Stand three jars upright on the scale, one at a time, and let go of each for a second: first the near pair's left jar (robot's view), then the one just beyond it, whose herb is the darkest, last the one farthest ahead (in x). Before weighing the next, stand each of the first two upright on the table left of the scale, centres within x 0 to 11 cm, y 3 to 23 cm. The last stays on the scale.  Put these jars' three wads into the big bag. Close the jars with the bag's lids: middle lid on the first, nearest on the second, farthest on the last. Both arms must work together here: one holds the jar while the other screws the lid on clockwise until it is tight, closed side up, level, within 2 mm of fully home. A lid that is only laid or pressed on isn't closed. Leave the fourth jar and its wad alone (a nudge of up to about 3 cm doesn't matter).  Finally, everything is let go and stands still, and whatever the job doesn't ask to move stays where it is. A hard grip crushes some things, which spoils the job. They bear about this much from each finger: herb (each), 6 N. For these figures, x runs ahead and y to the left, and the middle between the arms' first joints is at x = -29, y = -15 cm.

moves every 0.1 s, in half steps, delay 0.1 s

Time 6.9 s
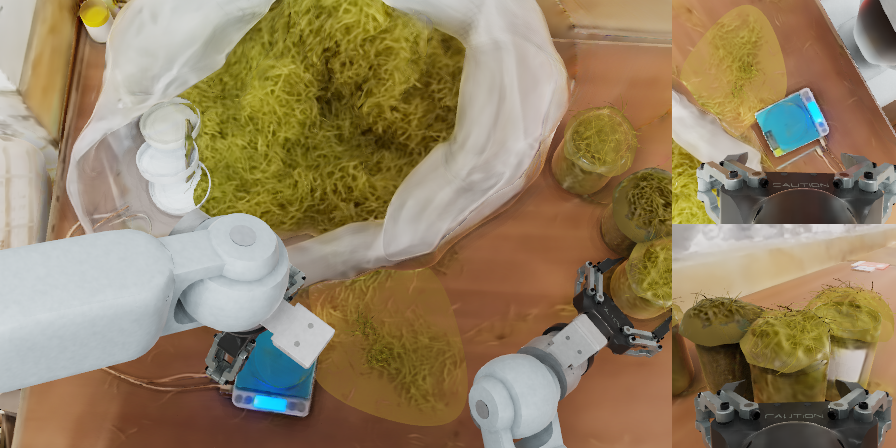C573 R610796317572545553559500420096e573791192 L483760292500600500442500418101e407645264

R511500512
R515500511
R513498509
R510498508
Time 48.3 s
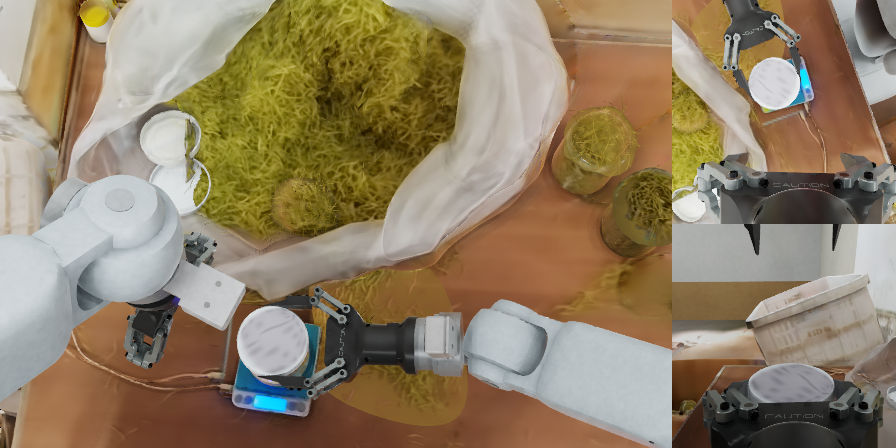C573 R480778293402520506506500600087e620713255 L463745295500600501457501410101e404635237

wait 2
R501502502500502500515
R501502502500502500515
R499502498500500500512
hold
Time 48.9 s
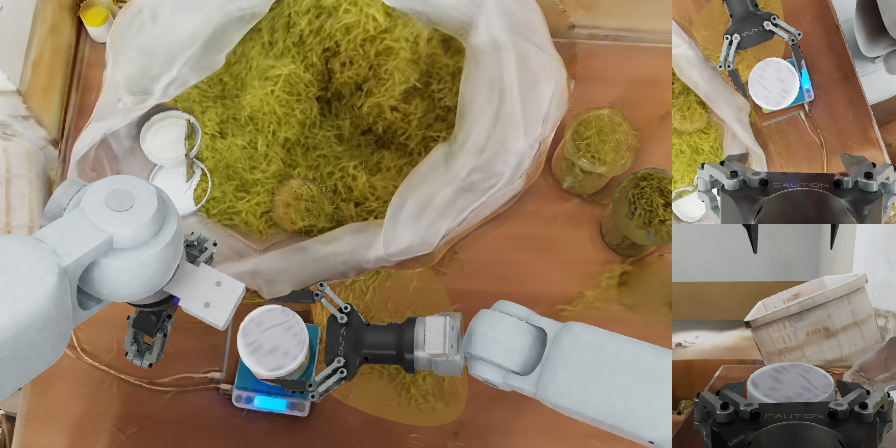C573 R480778294402520506507500600099e620713256 L463745295500600501457501410101e404635237

hold
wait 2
R498516501499500498500 L520520499
R496532499498500494500 L538538496
R494542502498500492500 L545548488
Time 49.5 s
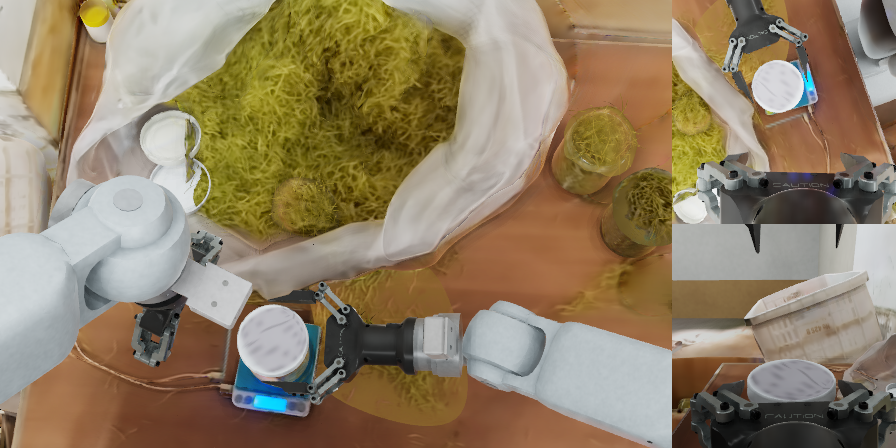C573 R479780294402521506506500600101e619713256 L466748296500600501458501409101e406635239

R494542502500500492500 L545546488
R496540501500500492500 L541542489
R496532501e484494525 L535536491
R496526501499500496500e484490525 L529530492e544492520
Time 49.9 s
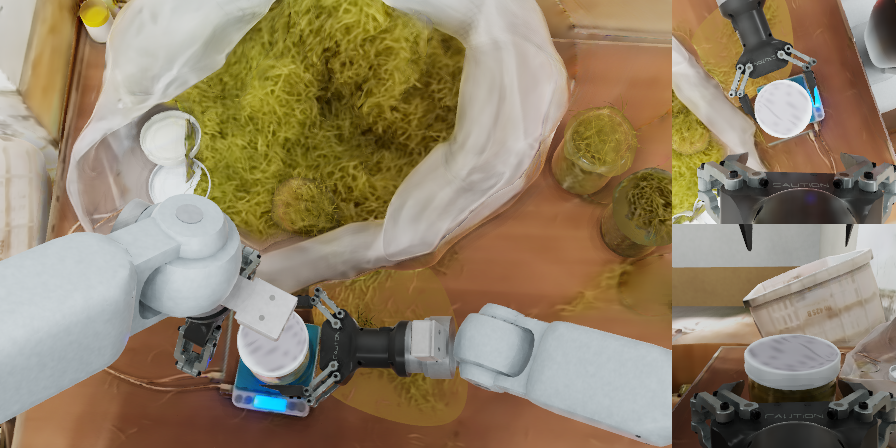C573 R478788294404526506506500600101e617715259 L475757295500600501458501409101e413634248

R499514502 L515518494e536488505
R501504504499500498460 L509514496
R501500504500502500460 L512514497
R501500502500500500460 L513516495
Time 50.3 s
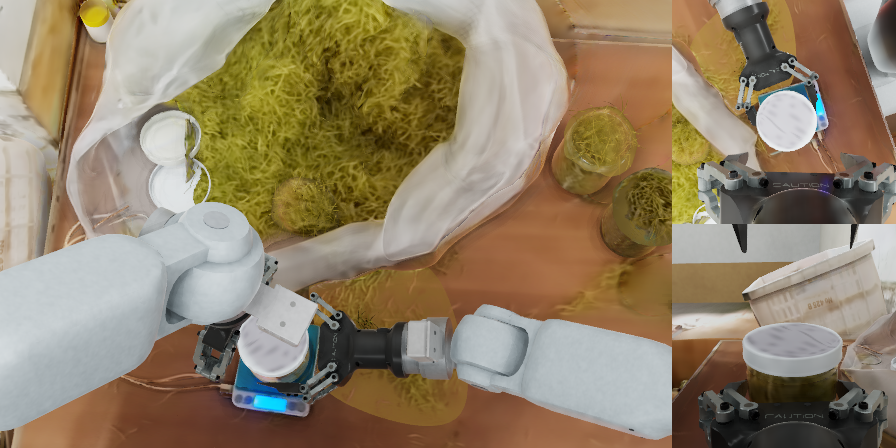C573 R478791294404528506506500600088e615714262 L478760294500600501457501410101e419633250

R499500498500500500460e494490508 L512512497
R500500500500500500460e494490508 L509510496
R500500500500500500460 L510510497
L510510497
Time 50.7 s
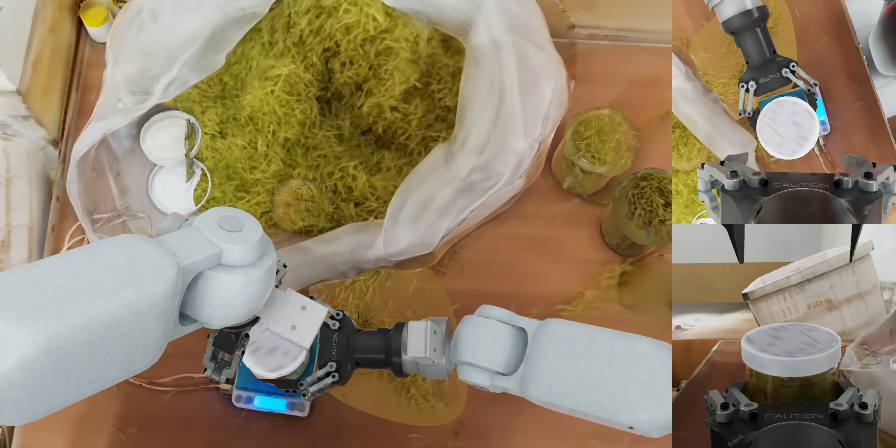C573 R478791294404528506506500600085e614713263 L481763294500600501457501410101e421633253

L510508497
L508506498
L506504498
hold
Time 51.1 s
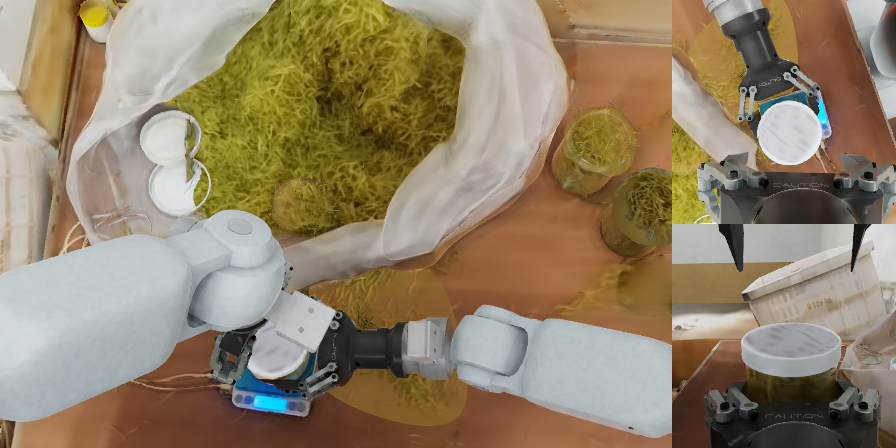C573 R478791294404527506506500600085e614713263 L482764294500600501457501410101e423634255

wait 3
L510522499
L516540498
L511534495
L507528494
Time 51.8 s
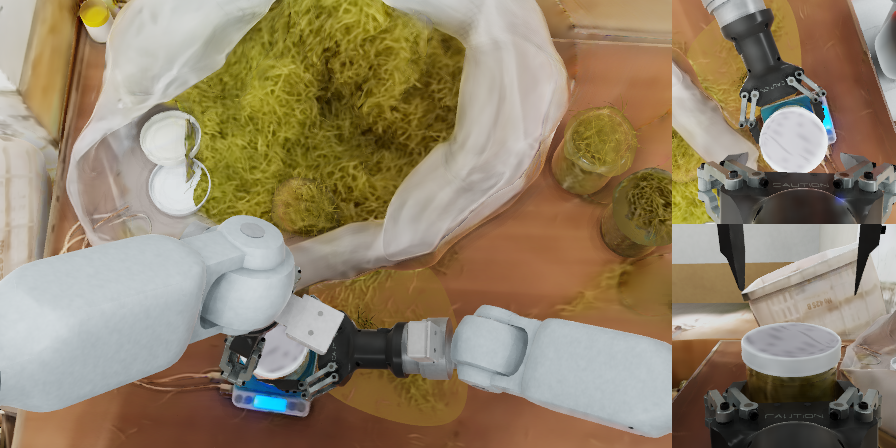C573 R478791294404527506506500600085e614713263 L484769294500600501457501410101e425635259

L507528496
L505528495
L503518495
L499514496
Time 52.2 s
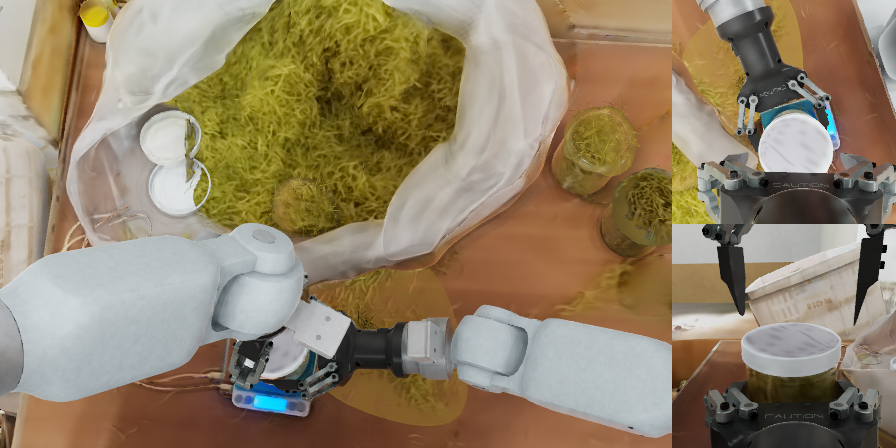C573 R478791294404527506506500600085e614713263 L486774294500600501457501410101e428637263

L499514496
L497516497
L497516497
L497514497
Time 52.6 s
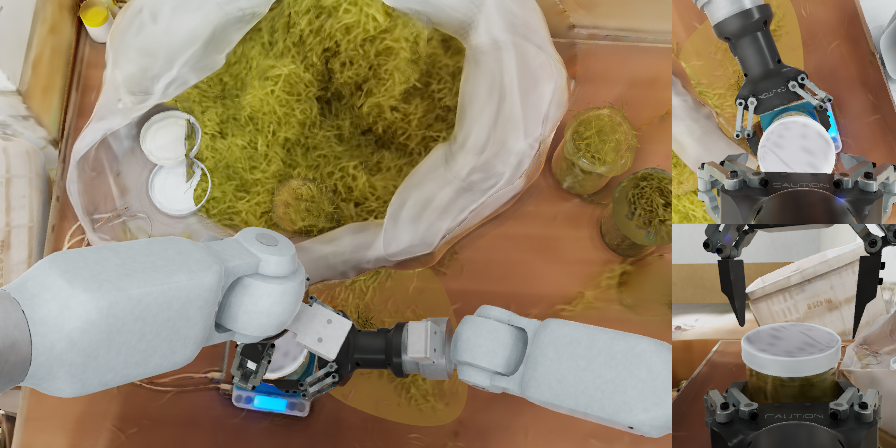C573 R478791294404527506506500600085e614713263 L486777294500600501457501410101e429638265

L497514495
L495510497
L495506497498500501494
L497502497498500501494
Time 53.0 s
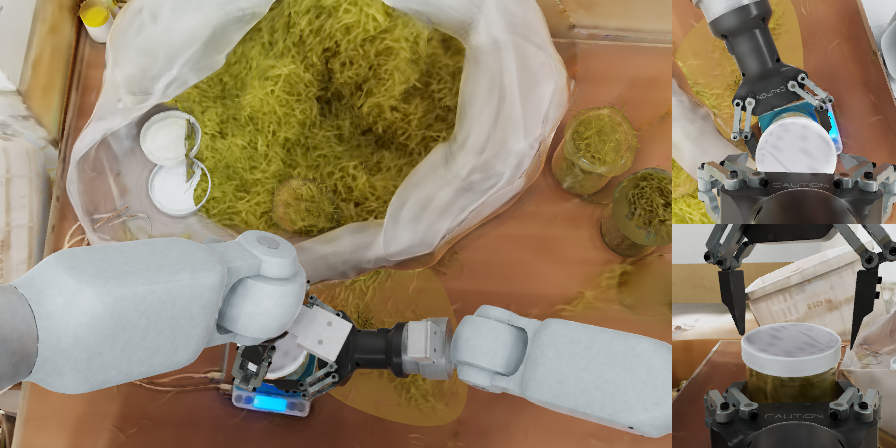C573 R478791294404527506506500600085e614713263 L486779293500600501457501410100e429638266

L498502499498500501488
L498502499500500500488
L498502499500500500488
L498500499500500500488
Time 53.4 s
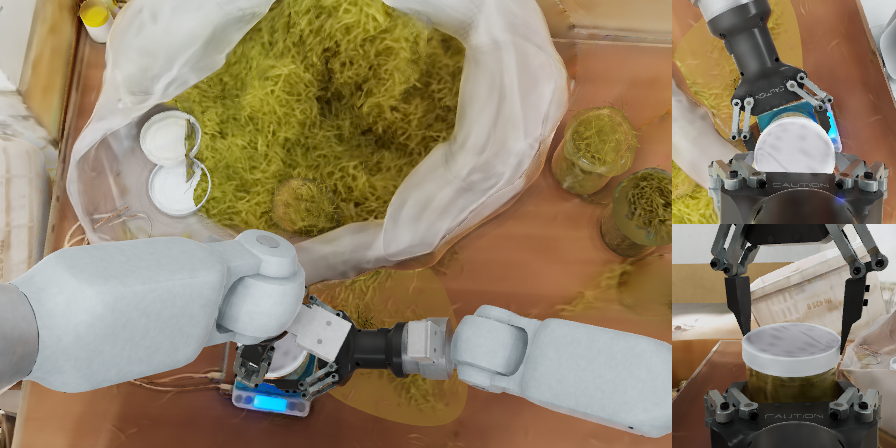C573 R478791294404527506507500600085e614713263 L486779293500600500457500410088e429639266

L498500499500500500488
L498500499500500500494
L498500499500500500494
L500500500500500500494
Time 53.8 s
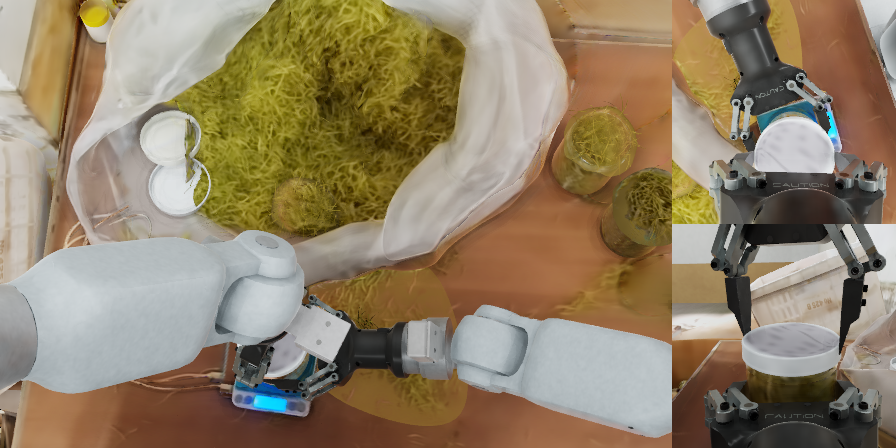C573 R478791294404527506507500600085e614713263 L486779293500600500457501410087e429639266

L500500500500500500504
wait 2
L500500500500532500500
L500504500500562500500
L498504501501570502500e477520522
L500504500501570502500e466528527
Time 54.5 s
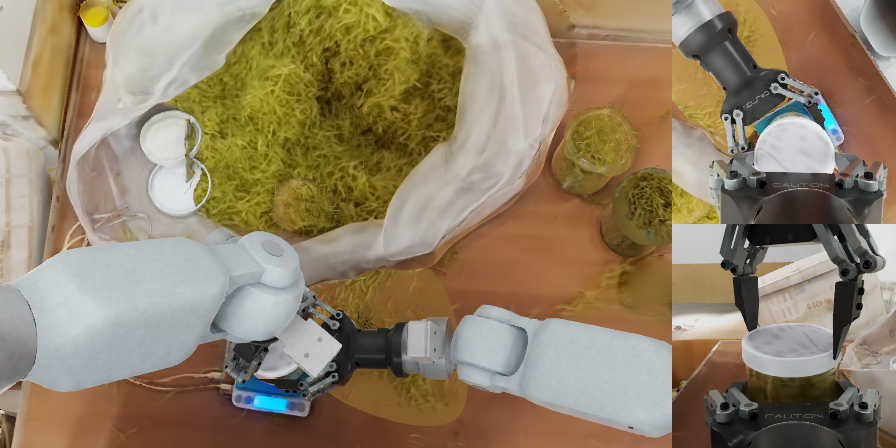C573 R478791294404527506507500600085e614713263 L486779293500600501432501427087e429639267

L502502499498570501500
L500500500498572501500
L502498499499572498500e471522516
L502498501499570498500e464528520
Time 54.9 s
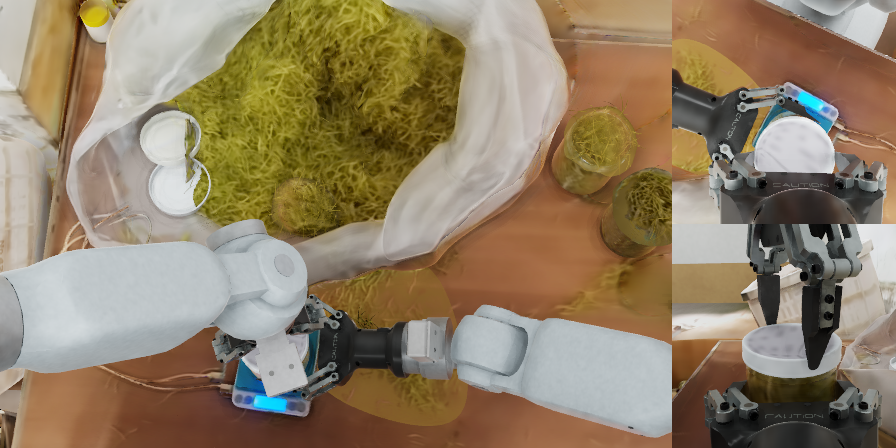C573 R478791294404527506507500600085e614713263 L485779293500600500404500472087e424643270

L504502501499570498500
L504502501500570500500
L504504501500570500500
L504504501499570498500e466540527
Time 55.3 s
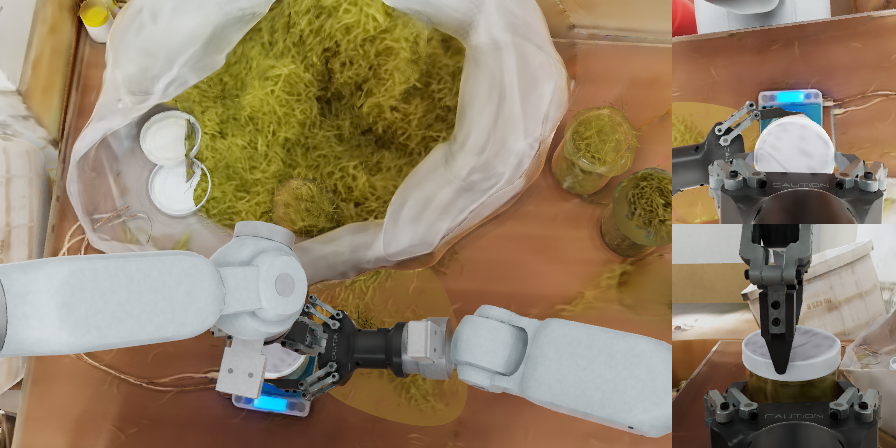C573 R478791294404527506507500600085e614713263 L485780293499600500403499525087e419648274

L506506500499570498500e459548531
L506504500499570498500
L506500500499570498500
L506498500499570498500
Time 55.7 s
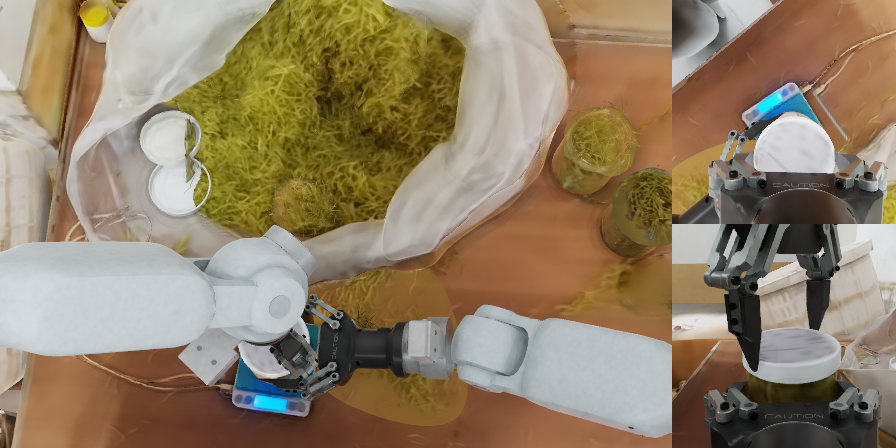C573 R478791294404527506507500600085e614713263 L485781293500600500430499572088e414653277

L504496499500570500500
L503494497498574499500e556452463
L503498497498574499500e511492493
L506502498499570498500
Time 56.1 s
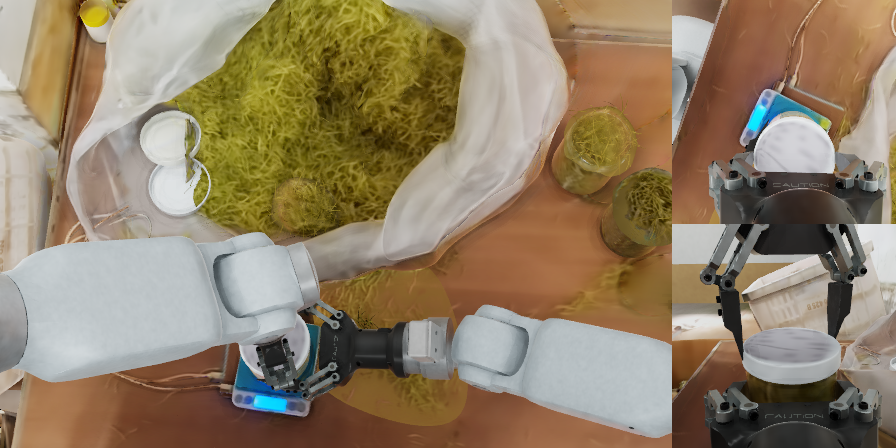C573 R478791294404527506506500600085e614713263 L485781294500600500477500597087e425642270

L508506498499570498500
L507506496499572498500e523490494
L507502494498572499500e533480485
L507504496500600500500e535478485
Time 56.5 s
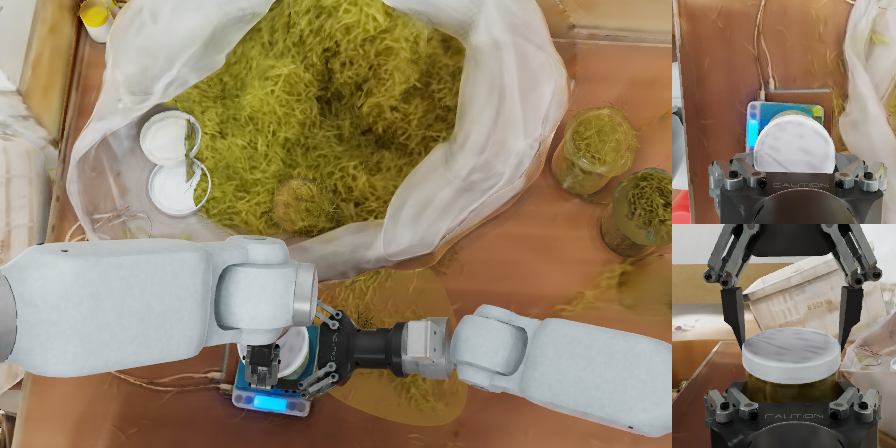C573 R478791294404527506507500600085e614713263 L486781294501600500519500598087e423644272

L500500500500500500500
L500500500500500500500
L500498500501528502500
L500496500501514502500
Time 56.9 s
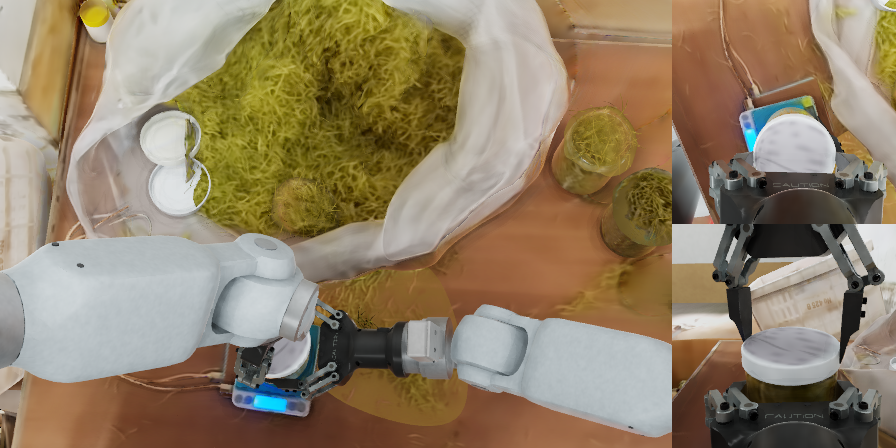C573 R478791294404527506507500600084e614713263 L486781294501600500544499590087e425643271

L502496499
L502496501
L502496501
R500500500500500500518 L502496501
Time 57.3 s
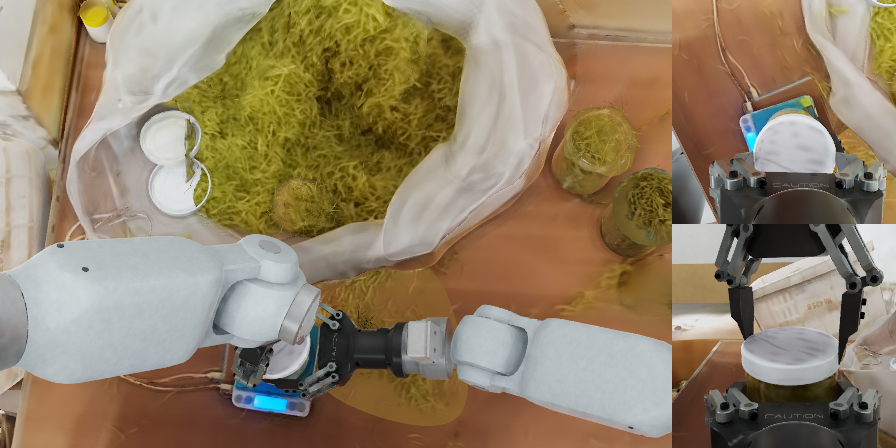C573 R478791294404527506506500600084e614713263 L486781293501600500547500589087e425643271

R500500500500500500518 L502496501
R501500502500500500516 L502498501
R501500502500500500505 L503498503
hold
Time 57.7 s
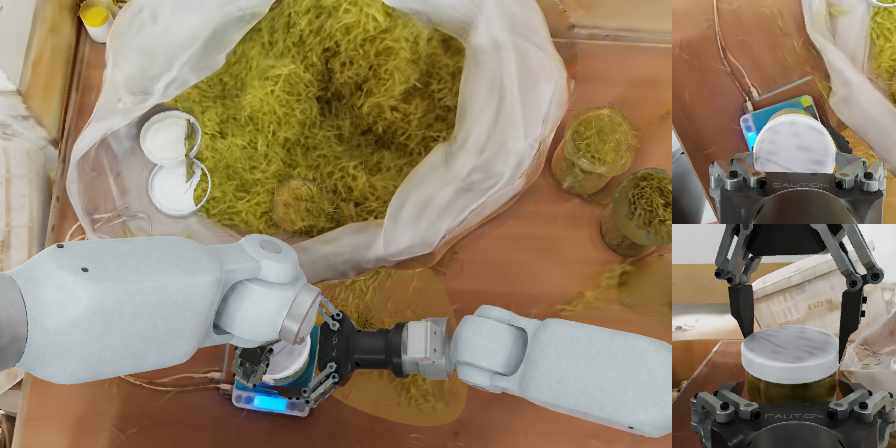C573 R478791294404527506506500600101e614713263 L486781293501600500547500588087e425642270

hold
hold
R522498498
R547494496
R560492499 L498482501500486500500
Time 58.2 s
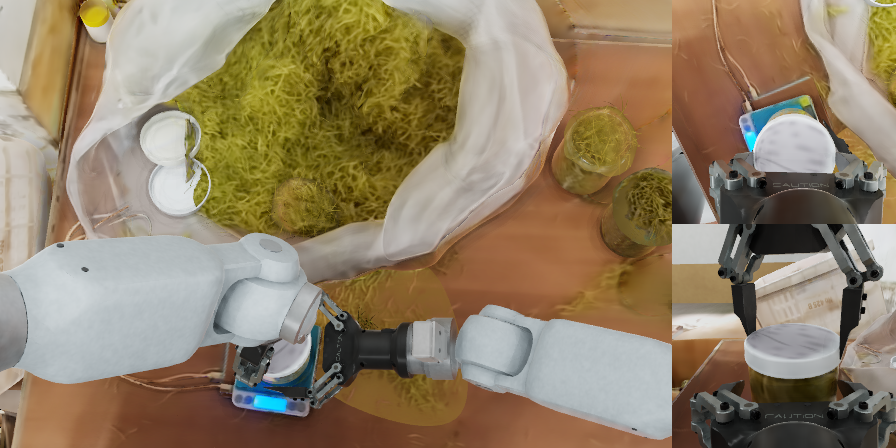C573 R481791293404528506506501600101e616712261 L486781294501600500547499588087e425642270

R557490498 L494464502500474500500
R555492498502504499500 L471470509501470498500
R554494501501506498500 L445486512499468498500e478478456
R547492496500508500500 L428498510498466501500e486474454
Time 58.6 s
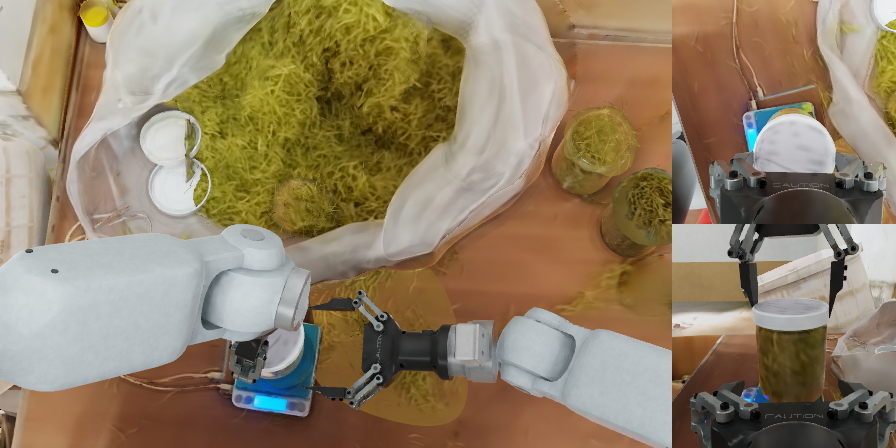C573 R493790293404528508508500600101e622710251 L483775295501600500530499595087e421640266

R543492497500512500500e531504436 L425502515501470502500
R532492496498510501500e525508446 L440504509500478500500
R530492496498512501500 L442504509500476500500e496484468
R535492499499516498500 L435502511500472500500e505478464
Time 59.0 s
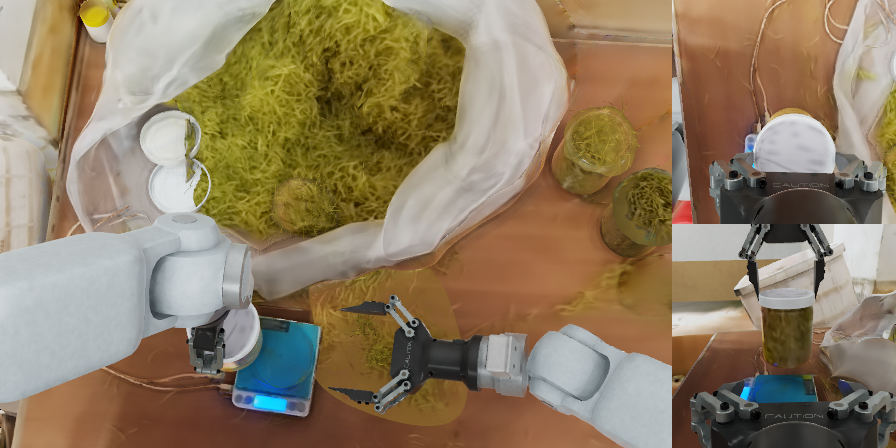C573 R502789293405529515516501599101e627709240 L470775298501600501510499599087e416638258

R531494498499514498500 L439502512501476502500
R529490499500516500500 L440504509500476500500
R535492499499520498500 L433504511500472500500e496490476
R530494496498518499500 L442502509498476501500e511486479
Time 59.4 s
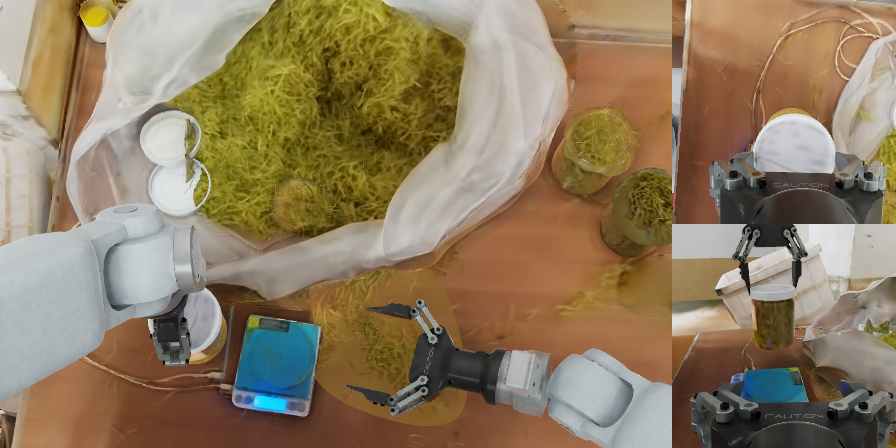C573 R509788294409531526528501596101e631709229 L457775300501600501492499600087e415635253

R527492499498518501500 L441500513501478502500
R531492500499520498500 L434502515500472500500
R529494499499516498500 L441502513500476500500
R529490499500518500500 L441502513500476500500e510492489
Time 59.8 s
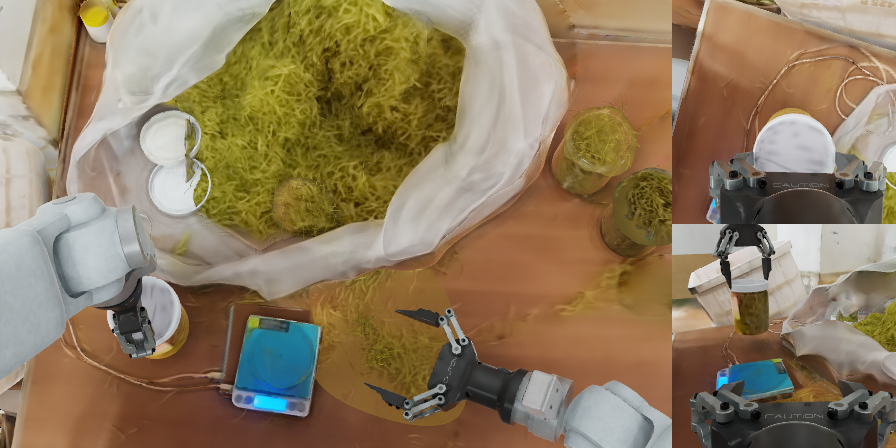C573 R516788294414532539541502591101e633709216 L445776302500600500475500597087e414634249

R537492501499524498500 L434504515500472500500e514490490
R526494497498516499500 L445502512501478502500
R527490499498518501500 L461516510502478499500
R542490504499526498500 L459530511502472499500
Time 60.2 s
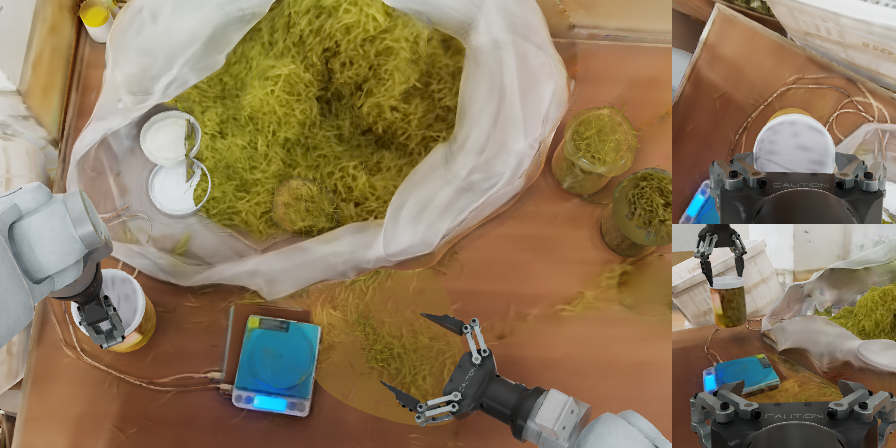C573 R524787295420534550554502584101e633709203 L434776305500600501459499591087e414634248

R548492500498528499500 L460540504498472501500e509510533
R545492499498528499500 L472540505498478501500e517508535
R548492502497530497500 L482530503501488502500
R546492501498530499500 L492520500
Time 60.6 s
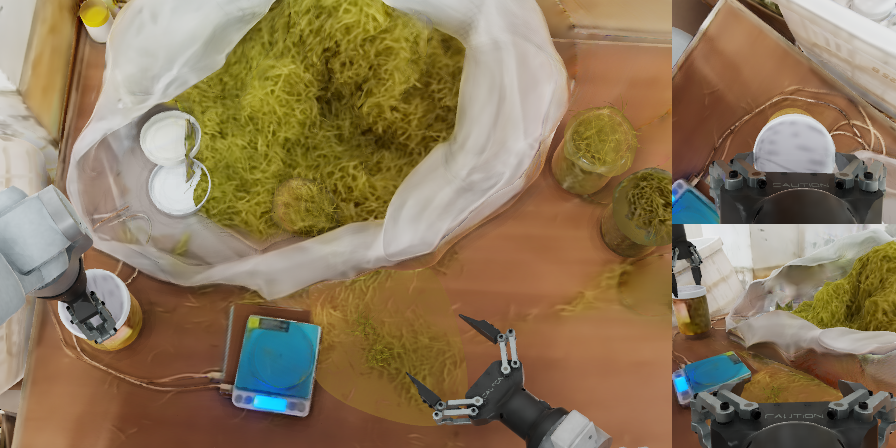C573 R535787296433537565570502571101e631709188 L428784306500600501444500583087e415636253

R544492503499528498500 L499512498
R544496503498528499500 L499506496e514498507
R544496503498528499500 L499502498499500498515e516496504
R542496504498528499500 L497502497498500501515
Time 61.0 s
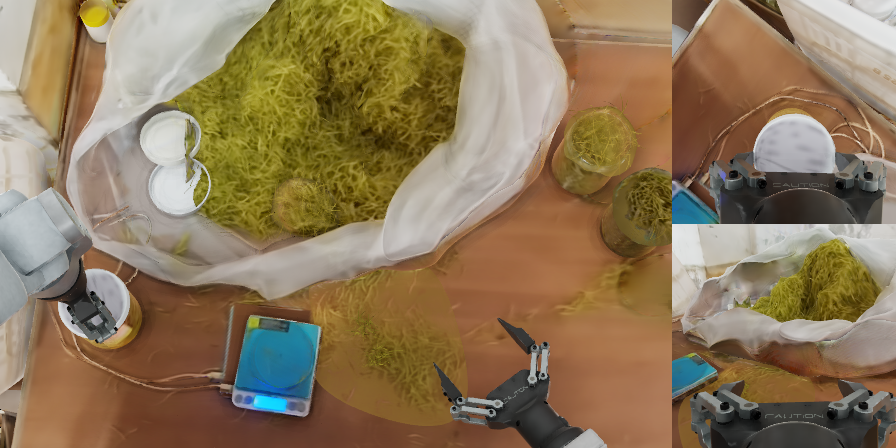C573 R545786297450539577584501554101e627709176 L428785307501600501444499583088e415636255

R543496505496526499500 L497502497498500501512
R541496506496526501500
R541496508498528501500 L500482500500492500500
R539498506498526499500 L500466500500482500500
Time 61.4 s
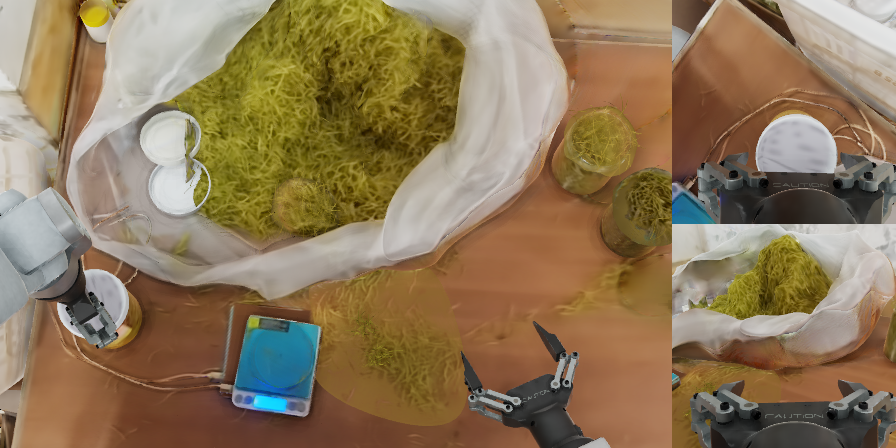C573 R556786299467542585593501536101e625709171 L428785306500600500443500582101e417636255

R537498509498526499500 L498456501500480500500
R537498509498526501500 L498458501500480500500
R534500510498524501500 L497474503500458500500
R534500512498524501500 L496492501500438500500e542488504
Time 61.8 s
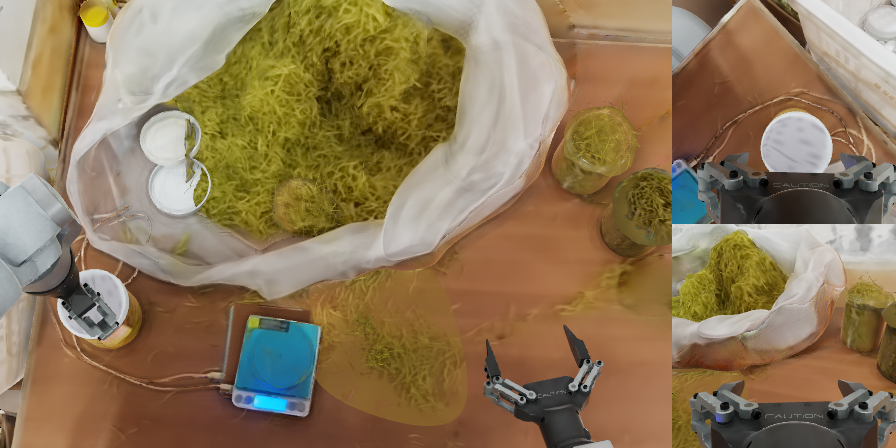C573 R565787300485544589599501516101e625710171 L428777306501600500429501570101e419632249

R532498512498524501500 L494500500499432502500e552490509
R533498514498524501500 L493502498499432502500
R526498514498520501500 L521488494501452502500
R524500512498518501500 L544474487499472502500
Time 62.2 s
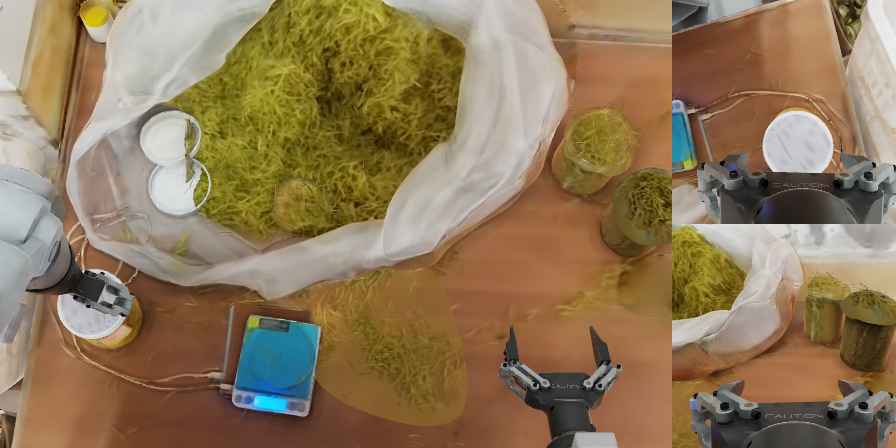C573 R574788303502547589600501497101e628711177 L429776306501600501404501529101e427630249

R521498511499516502500 L556472485498482501500e520486472
R521498511499516502500 L554474486501482502500e505490470
R526500512500518500500 L564472485500480500500
R522500513500516500500 L558474485500482500500
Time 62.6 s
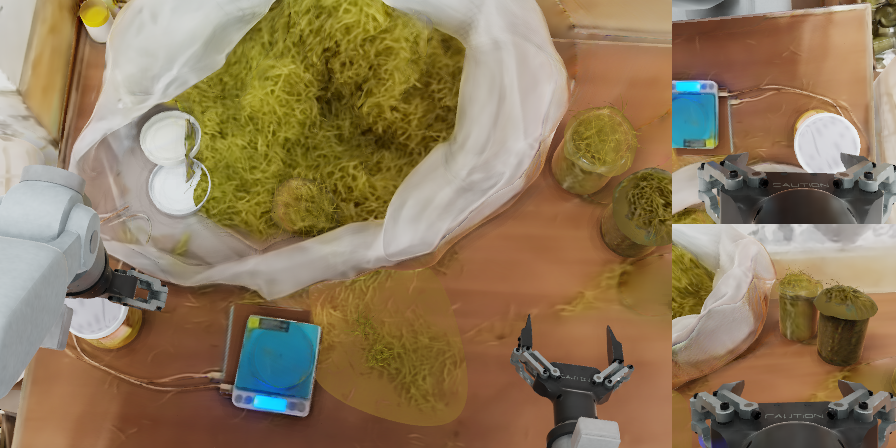C573 R580789305514548587599501484101e630711186 L440770304501600500401501512101e434627244

R528504513498520501500 L556476485501482502500e526490473
R535504516498524501500 L560478483499482502500e514492474
R529502515498520499500 L562482484499486498500
R529502517498516499500 L559488487500486500500
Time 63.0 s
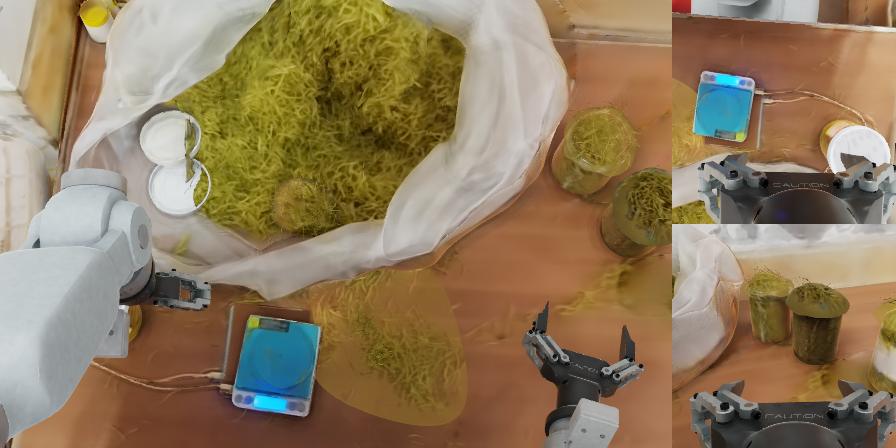C573 R586790307527550582595501468101e633709201 L453765301501600500400501498101e442625239

R530502521498516501500 L562490484501486502500e515498488
R532500521500516500500 L559490487501488502500e494498493
R524500523502512499500 L564492485500490500500
R522502523500510500500 L565496487500490500500
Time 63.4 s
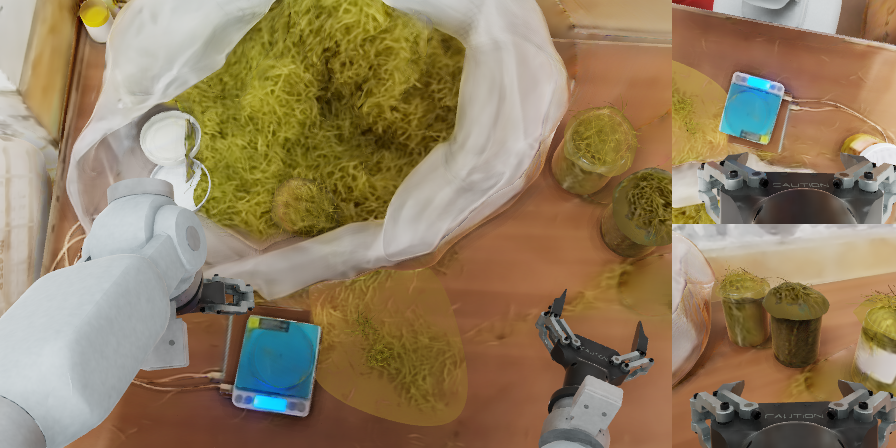C573 R592791310536551578591500458101e633706213 L466763297501600500401501487101e446625237

R520504520499508498500 L559496489501490502500e492502508
R512498513 L536498495e471502516
R508502514 L532498496502496499500
R510504516 L531498494
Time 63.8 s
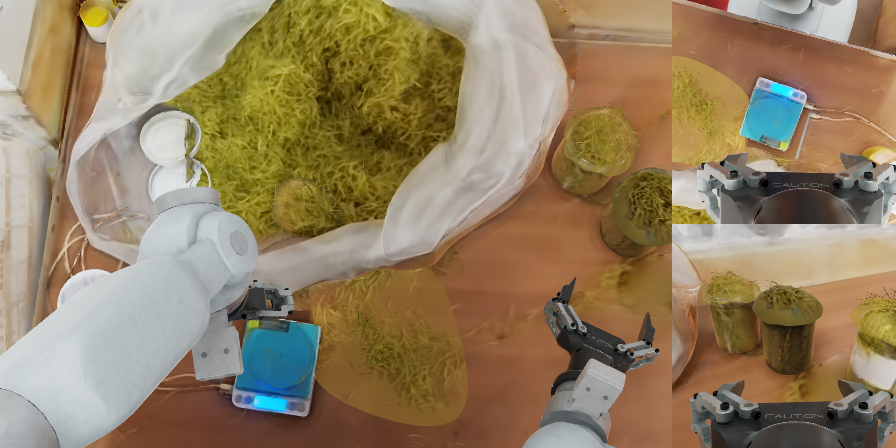C573 R595792313540551576589500454101e633705218 L476763295500600500402500481101e444625238

R509502518 L530498494500496500500e473506522
R508500514 L524498498e451510533
R505500513 L524498496499496498500
R505500511 L518498497
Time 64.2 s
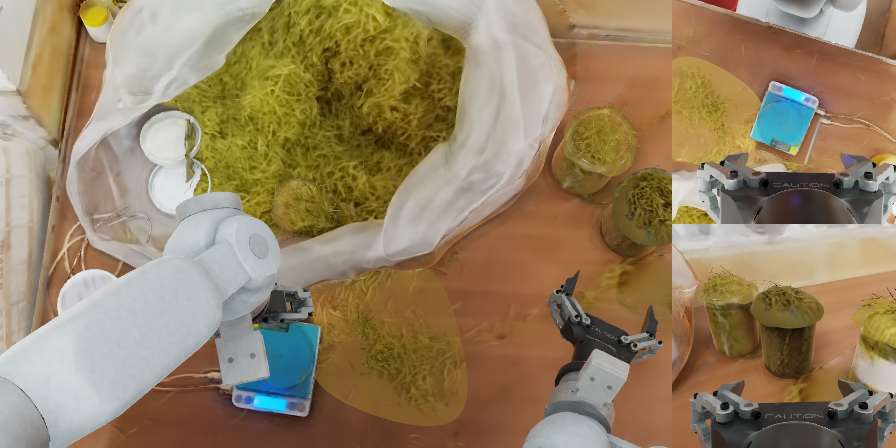C573 R597793316540552576589500454101e633705220 L481762294501600500403501478101e440626242

R503500510 L512500499e462512528
R504500509 L513500501500498500500e446516539
R504500509 L517500495
R504498507 L516498498500498500500
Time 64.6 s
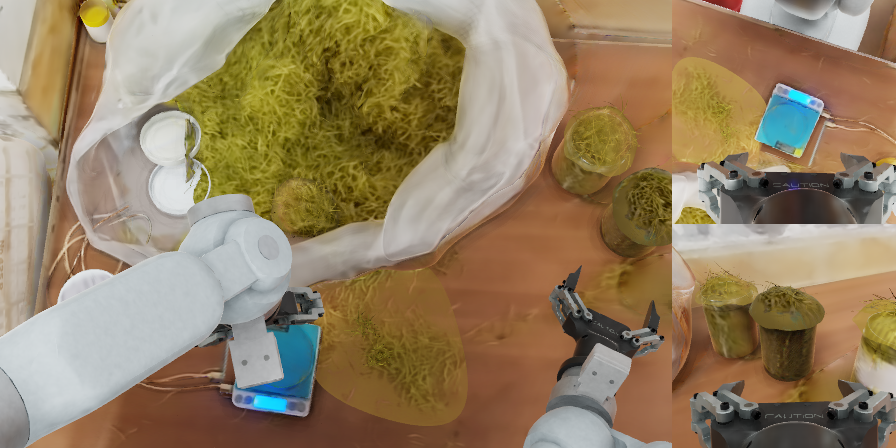C573 R598793318540551576589500454101e632705221 L484762293501600500403501476101e434628246

R502498506 L508500500e466516529
R501498504 L504500501e462516528
R499498504 L506500498
R499498502
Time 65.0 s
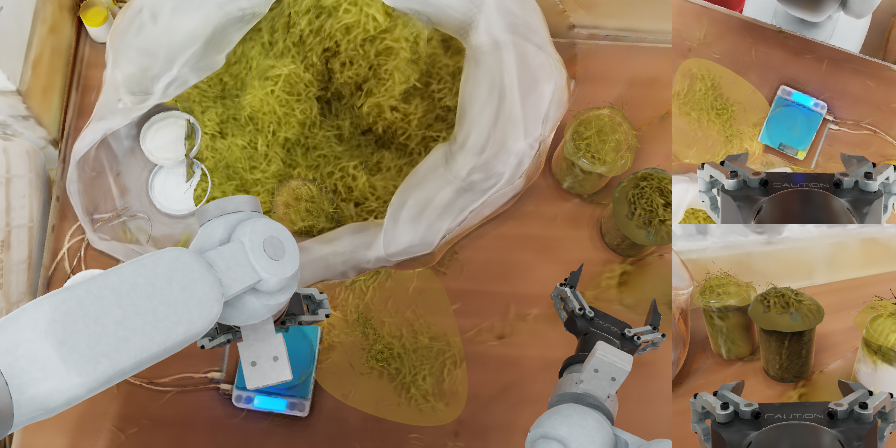C573 R598793318540551576589500454101e632705221 L485762293500600500403500475101e430630250

Re500504494
hold
hold
hold
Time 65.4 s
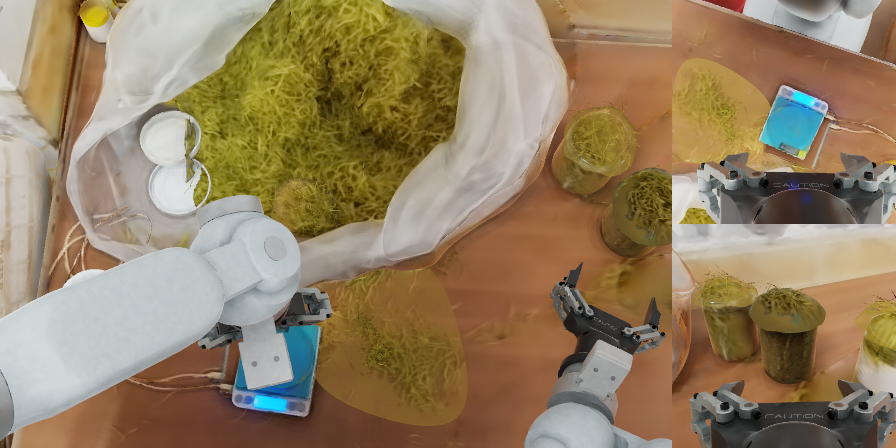C573 R598793318540551576589500454101e633705221 L485762293500600500403500475101e430630250

hold
R515504527504496499500
R528508553509492496500
R540510558511492493500
R534512553509494496500
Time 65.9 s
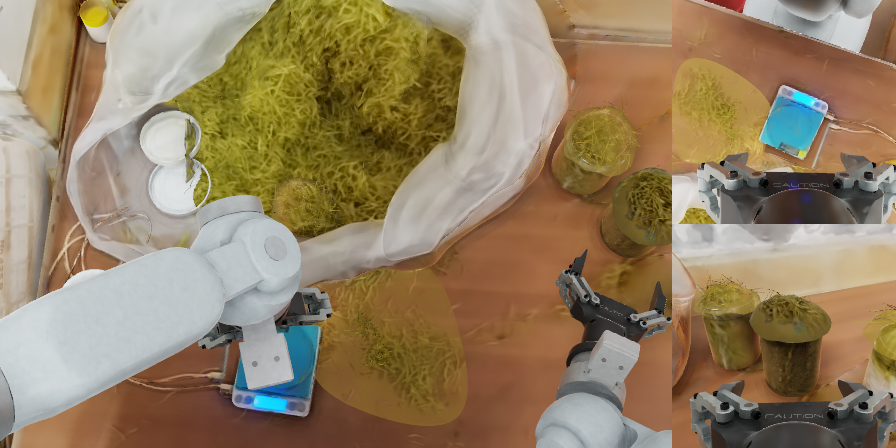C573 R601794325537547580591500458101e632705222 L485762293500600500403500475101e430630250

R533510549
R529506548501498498500
R517498533e499506504
R515500527
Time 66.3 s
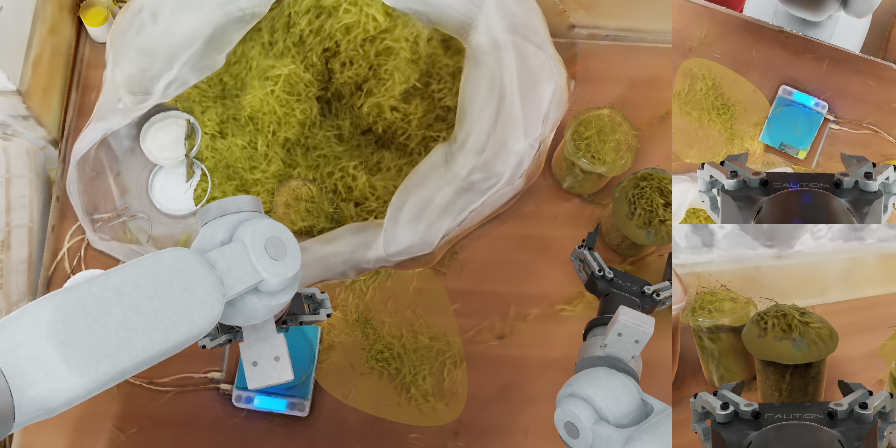C573 R606795335536544582592500460101e632705225 L485762293500600500403500475101e430630250

R513504528
R514500529
R508500516
R505500513
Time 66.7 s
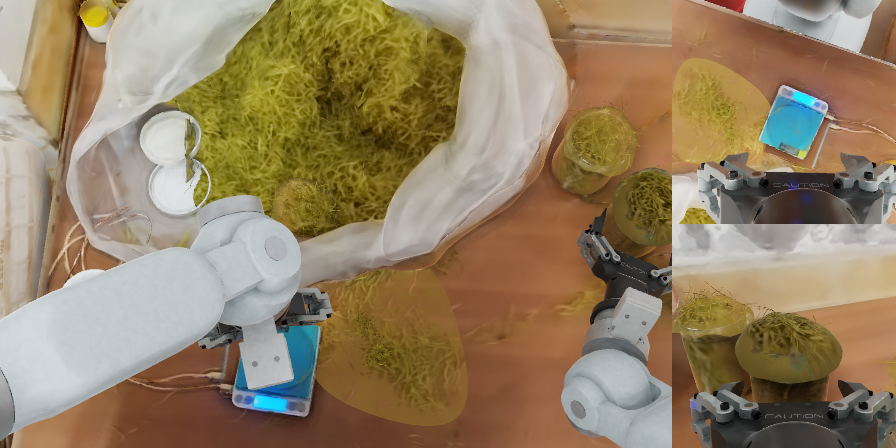C573 R609796340536544582592500460101e631706227 L485762293500600500403500475101e430630250

R506502515
R506500515
R505502513
R505502511
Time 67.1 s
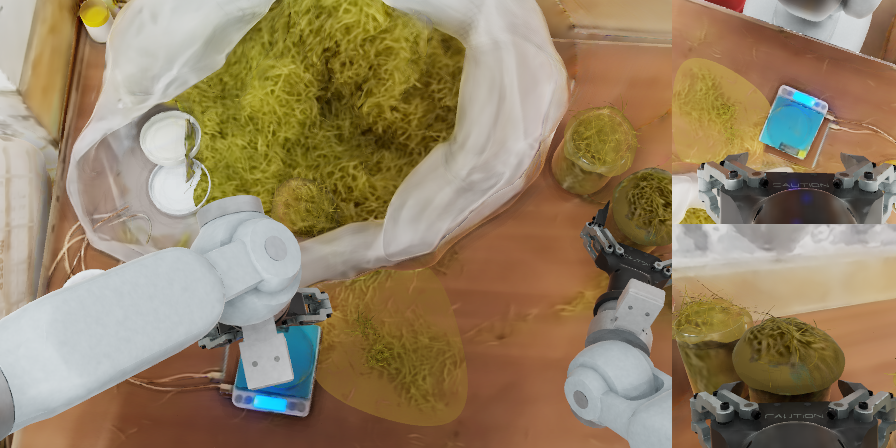C573 R610796342536544582592500460101e631705229 L485762293500600500403500475101e430630250

R505502513
R505502511
R502500508
R501500504500500500492
